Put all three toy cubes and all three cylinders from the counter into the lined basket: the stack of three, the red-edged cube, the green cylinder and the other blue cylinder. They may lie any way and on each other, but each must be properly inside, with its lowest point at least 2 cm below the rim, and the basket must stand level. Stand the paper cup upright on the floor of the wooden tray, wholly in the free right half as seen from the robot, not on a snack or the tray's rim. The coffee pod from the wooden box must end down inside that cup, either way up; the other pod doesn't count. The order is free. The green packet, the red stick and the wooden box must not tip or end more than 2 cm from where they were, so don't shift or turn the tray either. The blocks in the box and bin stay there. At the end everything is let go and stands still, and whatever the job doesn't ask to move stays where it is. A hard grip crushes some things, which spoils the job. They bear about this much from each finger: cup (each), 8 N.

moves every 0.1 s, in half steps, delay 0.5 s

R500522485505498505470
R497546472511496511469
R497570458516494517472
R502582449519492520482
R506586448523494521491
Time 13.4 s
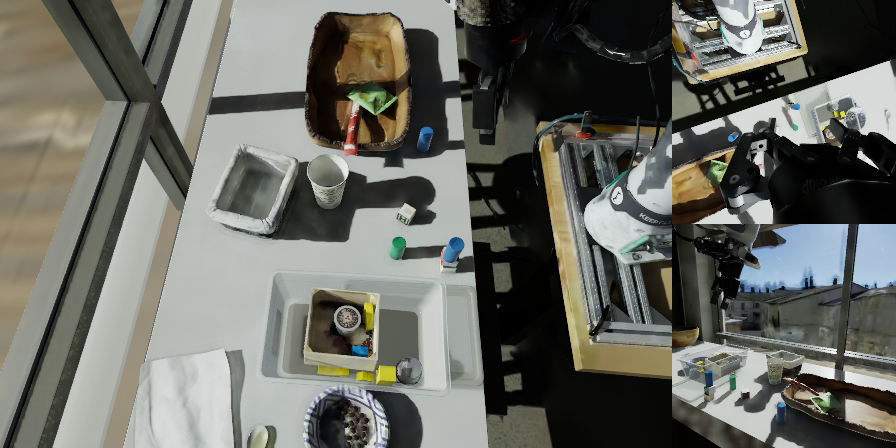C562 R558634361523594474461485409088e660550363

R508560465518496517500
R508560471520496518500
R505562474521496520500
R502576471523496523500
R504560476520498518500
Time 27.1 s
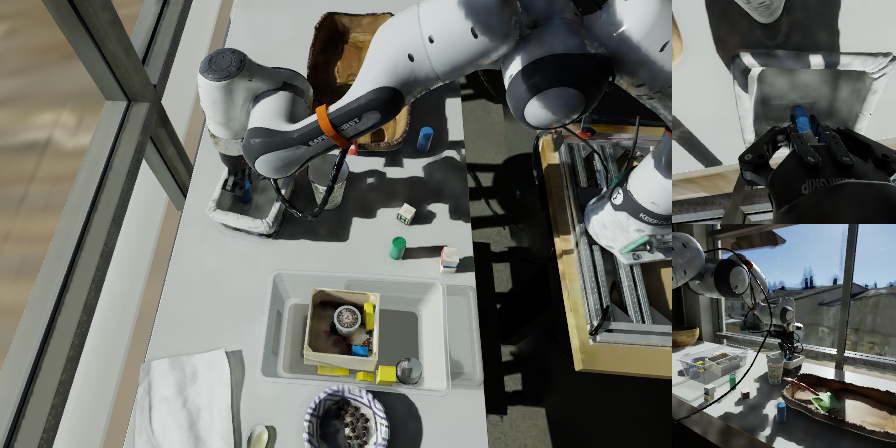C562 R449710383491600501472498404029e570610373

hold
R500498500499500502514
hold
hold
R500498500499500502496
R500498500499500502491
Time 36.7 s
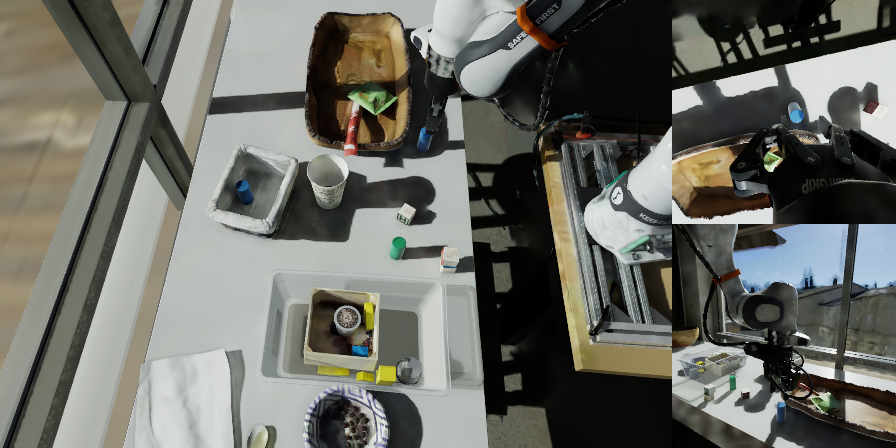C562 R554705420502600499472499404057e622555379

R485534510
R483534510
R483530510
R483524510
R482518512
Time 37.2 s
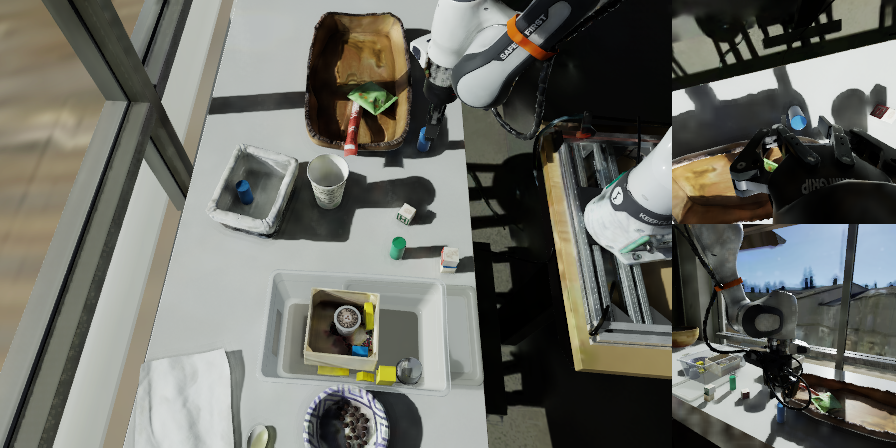C562 R555710420502600499472499404057e618557381

R482516512
R480514511
R482514512501498502460
R485514510501498502460
R490512506501498502460
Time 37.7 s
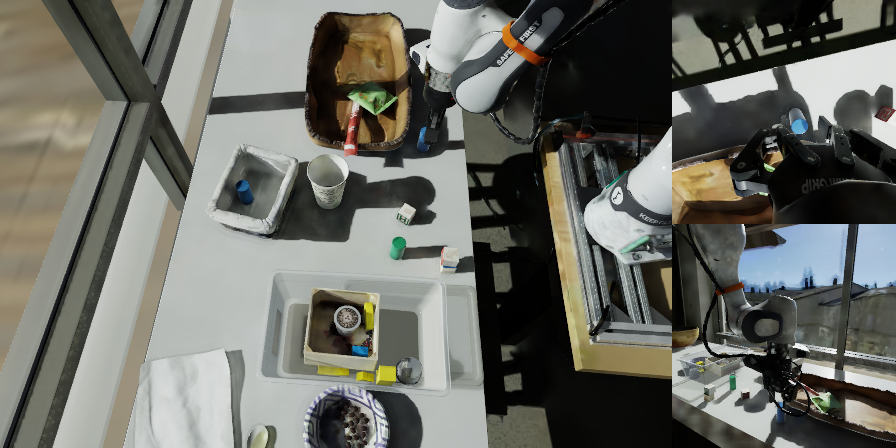C562 R555712420502600499472499404057e616558382

R495508503499498502460
R498502499500500500464
R500500500500500500470
R501500498500500500470
R502500499500500500470
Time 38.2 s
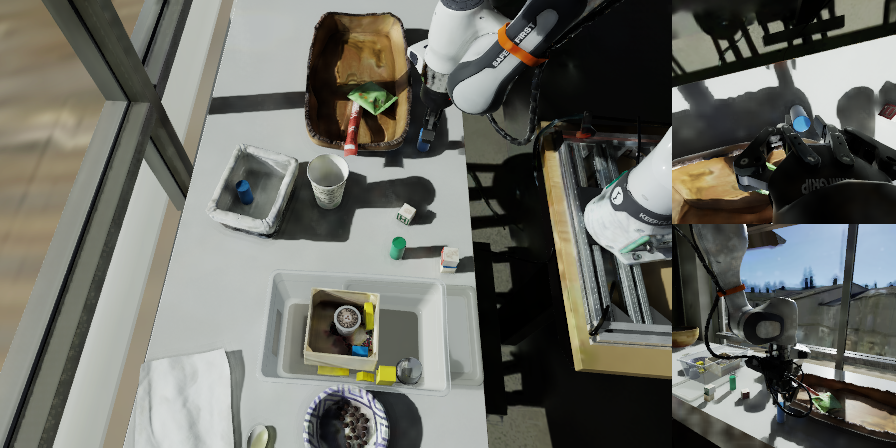C562 R553713422501600500472500404036e615559383

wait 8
R502470499
R502442499
R497394497
R495352495
R468332487
R446330479
R427370471
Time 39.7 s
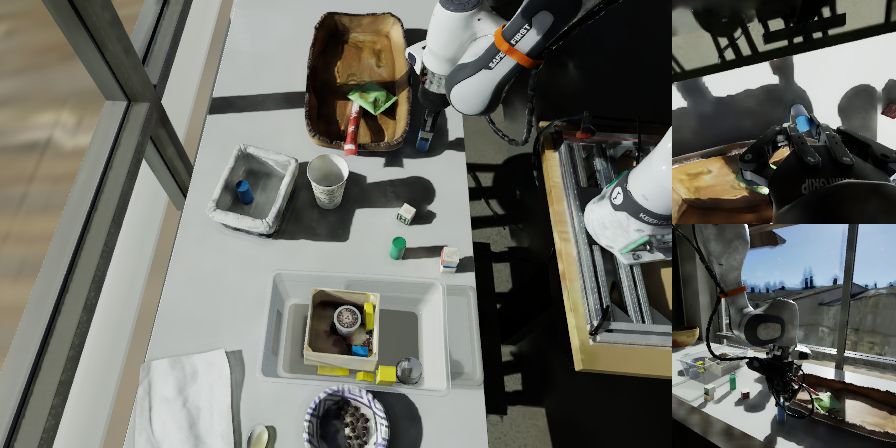C562 R552713422500600500473500404029e616558382

R419410469
R417446471502504494490
R436472482502504494490
R433486486502504494490
R427494488502504492490
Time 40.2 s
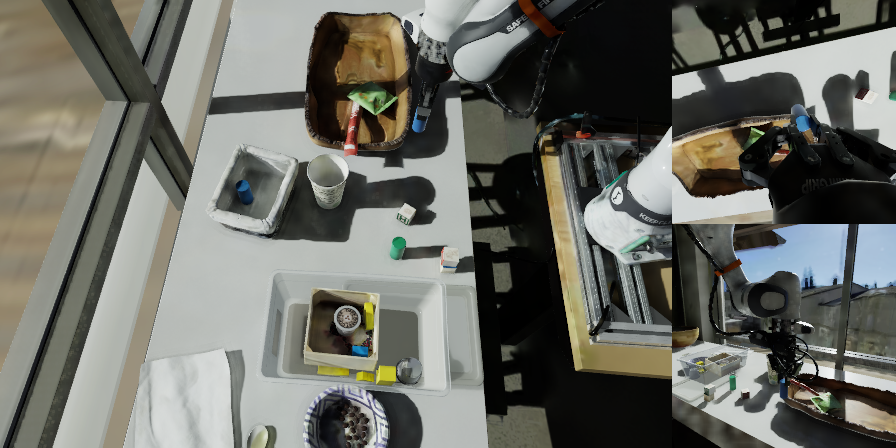C562 R542688419497600499474499403029e625553375

R415494485502504492490
R427494488502504492490
R422494489502504494490
R418494490502504494490
R410492488502506492490
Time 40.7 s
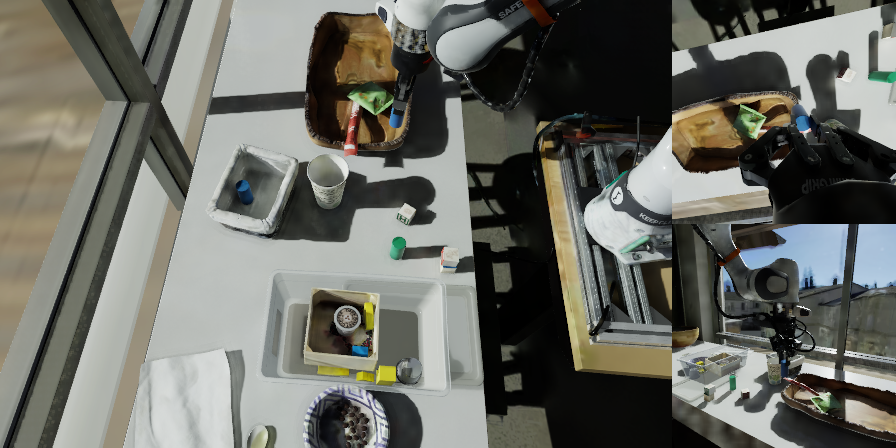C562 R530683414496600499474498403029e624553374

R426492490502506492490
R422494489504504493490
R418494490504504493490
R410492488504504493490
R424492491504504493490
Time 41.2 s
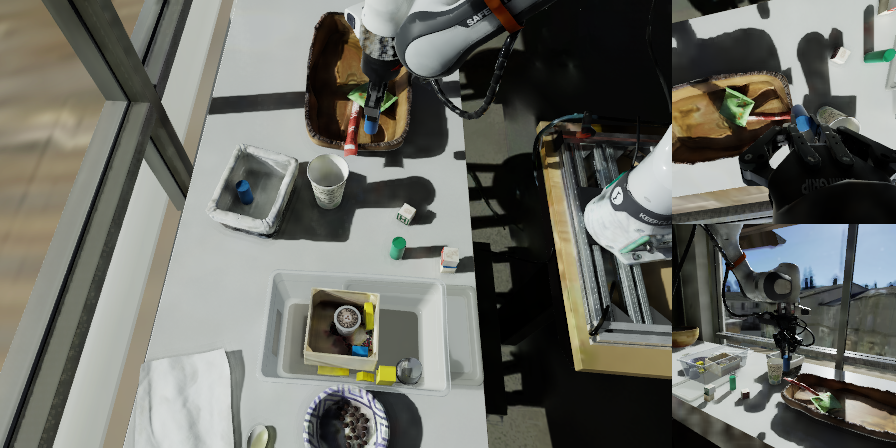C562 R514683409496600498474497403029e614558376

R422492491504504493490
R417494492504506495490
R408492489504506495490
R424492491506506493490
R422492491506504493490
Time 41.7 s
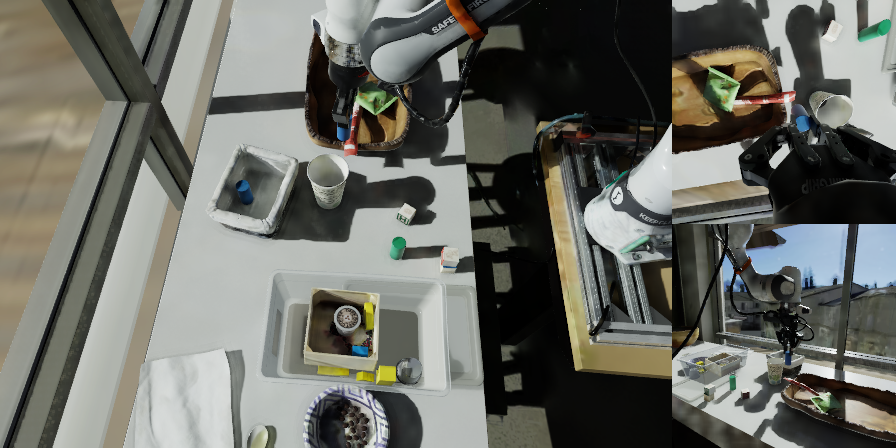C562 R501683405496600498475497403029e606562378

R417492492506504493490
R408492489506504493490
R423492493506504493490
R419500492505506495490
R415508493505506495490
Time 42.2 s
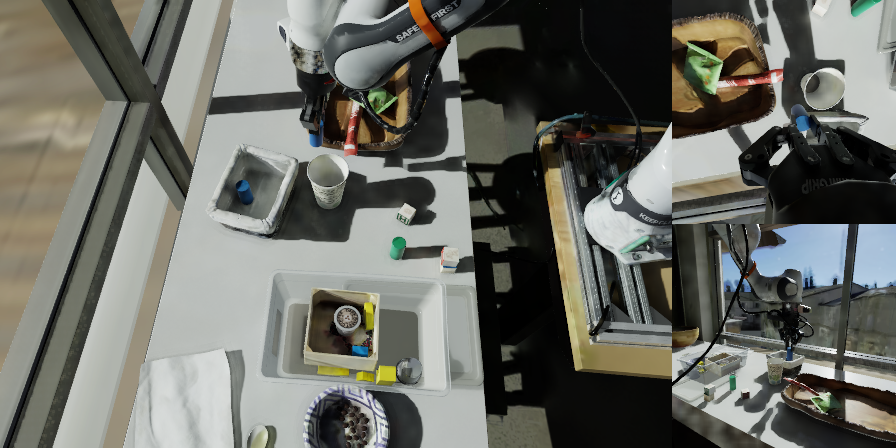C562 R485683401496600498474497403029e596570378

R407512491505506495490
R422508495508504494490
R429526495508504494490
R433542496508504494490
R432556498507506496490
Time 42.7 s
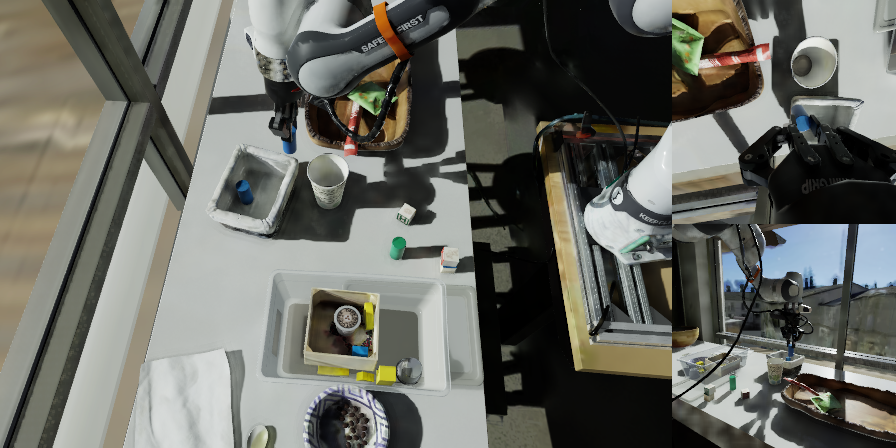C562 R471684397495600497474496403029e586580378

R446548502507506496490
R459554505507506496490
R471554508508504494490
R479550509508504494490
R483542510510504494490
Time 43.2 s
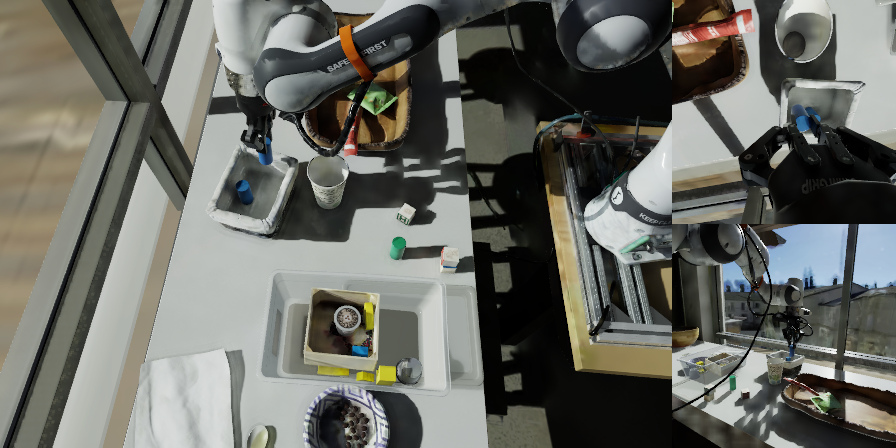C562 R459691393495600497475496403029e578593378

R489534509509504496490
R493524510509504496490
R493516510509504496490
R492508512509504498490
R493506510511504499490
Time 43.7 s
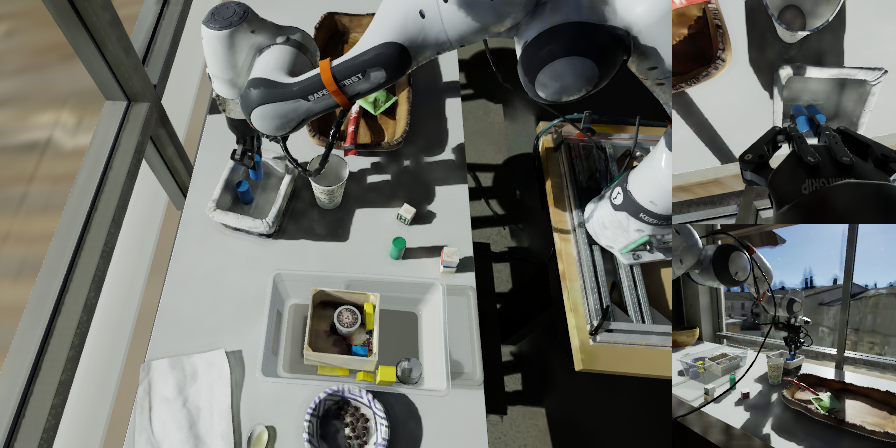C562 R455703393496600496474495403029e573603378

R493506510511504499490
R493508510511504499490
R492510512511504499490
R492508512510504501490
R490502514510504501490
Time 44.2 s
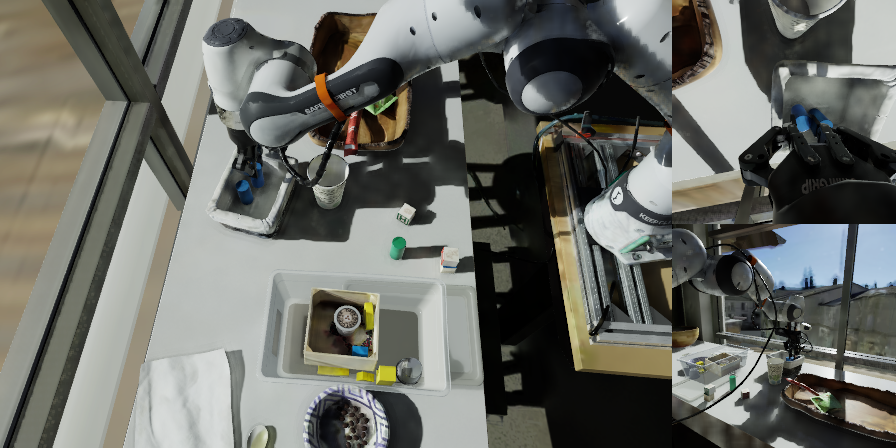C562 R455709393497600496474495404029e571609378

R492496514510504501490
R492498512511504499490
R494498513511504499490
R494498513511504499490
R495498511509504498490
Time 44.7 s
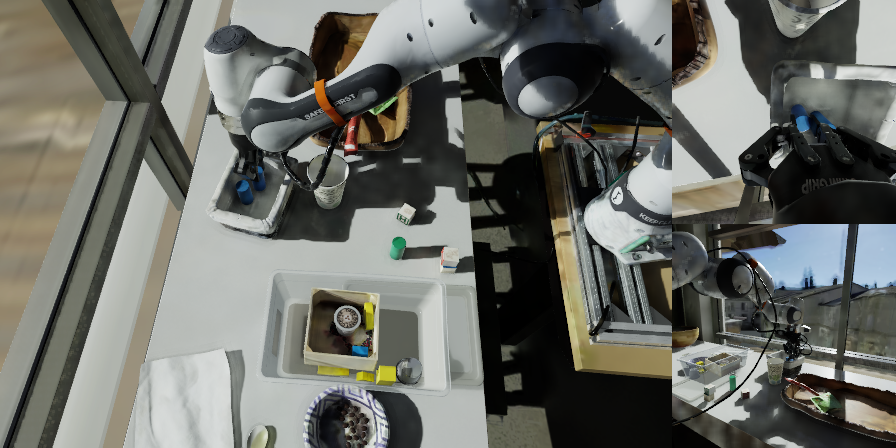C562 R455711392497600496474495404029e571610378

R498498508506502500490
R501498504
R503498503
R503498503
R504498501
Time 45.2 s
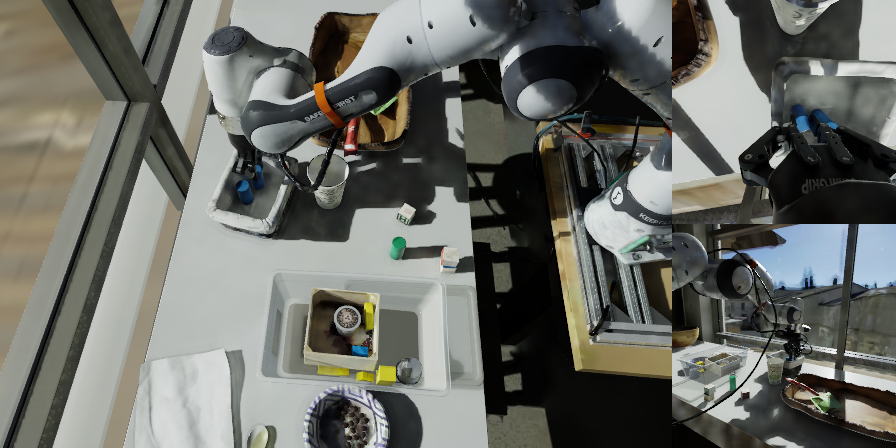C562 R454711393497600499473498404029e570611378

R502498499
R502498499
R502498499
R502498499
R502498499
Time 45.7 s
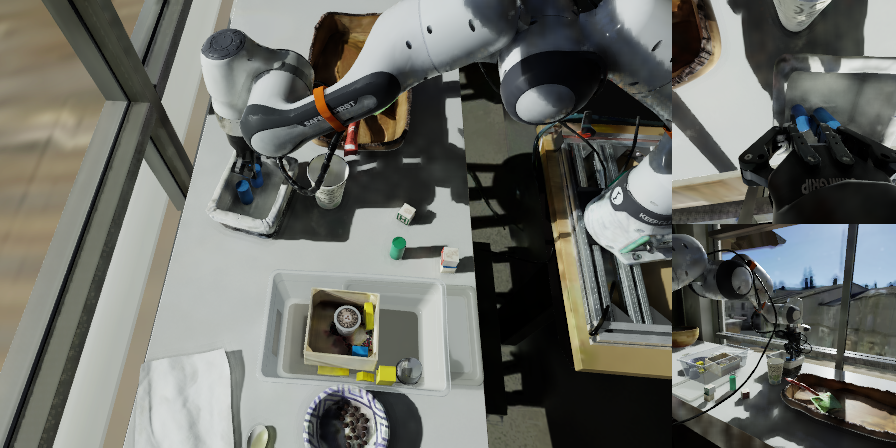C562 R454711394497600501472500404029e570611377

R502498499
R502498499
R502498499
R503498497
R502498499
R502498499
R503498497
R502498499
R502498499
R502498499498500499514
R502498499498500499505
R501498498498500499505
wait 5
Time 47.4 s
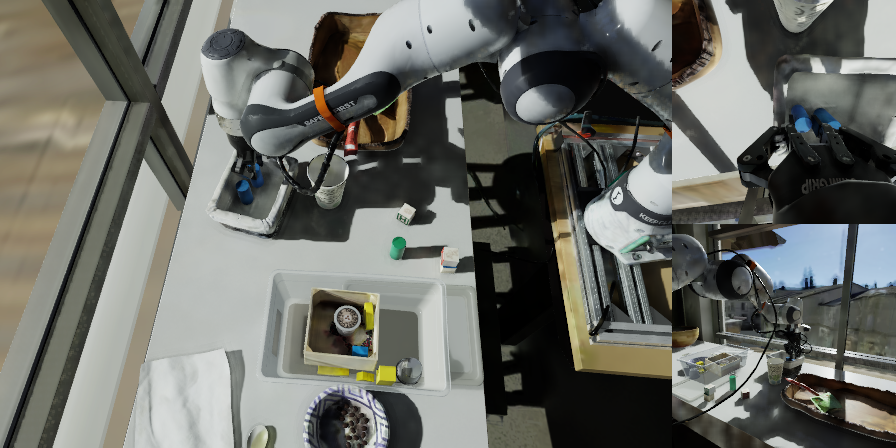C562 R454711394498600501472500404033e570611377

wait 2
R503474497
R508448494
R535422479
R564404464
R592422453501500498524
R608442447501502496524
R614466447501502498521
R617488445502504501512
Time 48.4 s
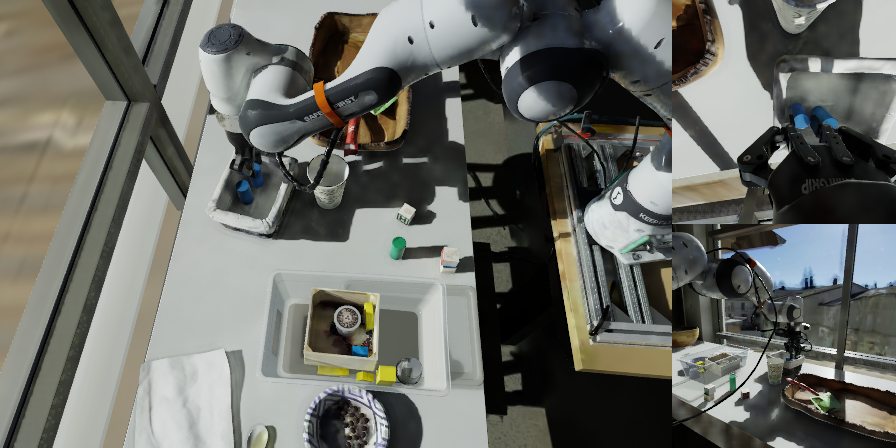C562 R453706394497600500472499404033e572606377

R616498447
R616502447501506502500
R589500462501506502500
R587498464501506502500
R585498463501506504500
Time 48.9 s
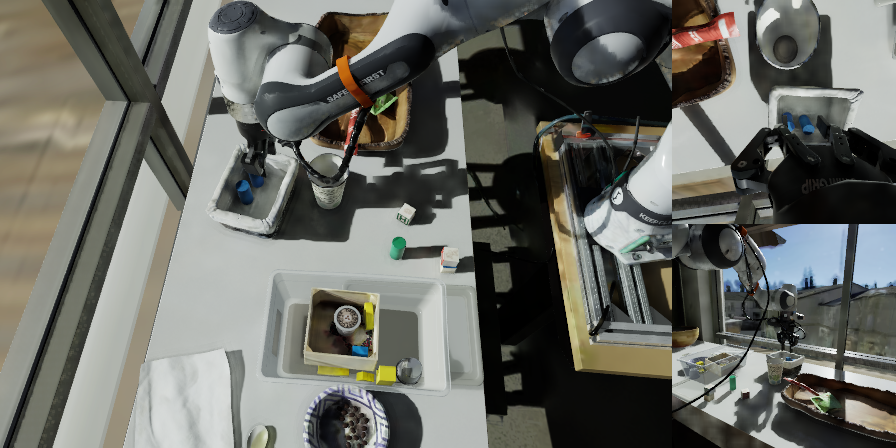C562 R468694384500600499475499403057e580587374

R591500457501506504500
R572498466501506504500
R575496463503506505500
R578496459502506507500
R588498454502506507500
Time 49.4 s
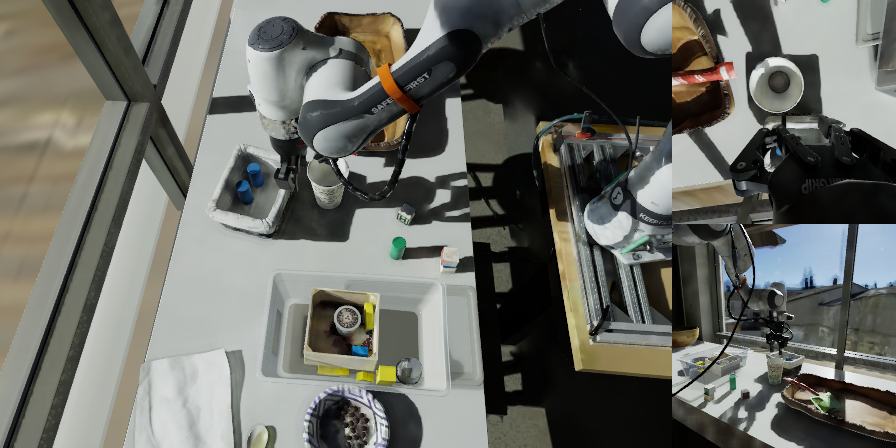C562 R482694378501600499475500403057e588576371

R570498465500504506500
R572494464500504506500
R574494465500506506500
R585494457500506506500
R566496464500506506500
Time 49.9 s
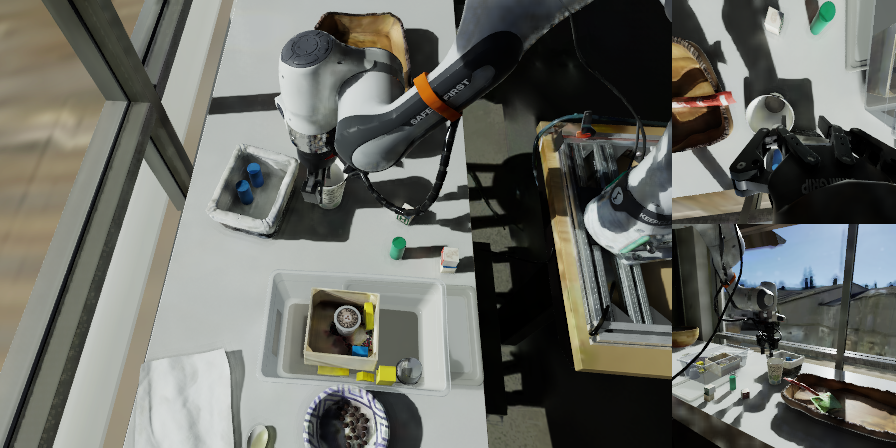C562 R495695370502600500474500403057e596568369

R569496461500506506500
R573496460500506506500
R583498455500506506500
R563498466500506508500
R562502465500506508500
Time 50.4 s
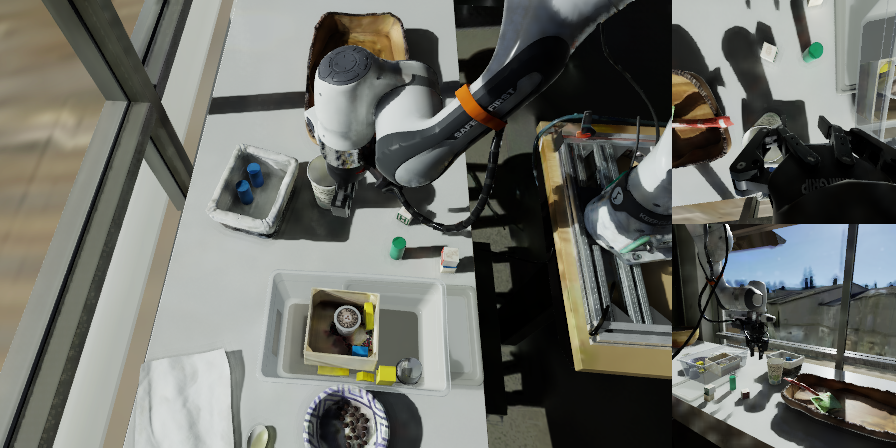C562 R508695363503600500475501403057e604562366

R557504468500506508500
R557508468498506508500
R550510468498506506500
R540506474498506506500
R528510481500506508500
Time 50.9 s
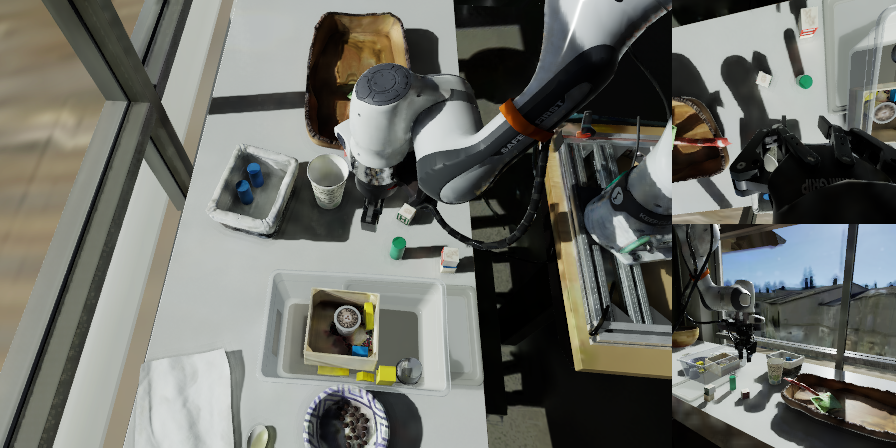C562 R521695356504600500475501403057e612557364

R519512484500506508500
R514514487500506508500
R510514488500506508500
R507514490500506508500
R505514489500506508500
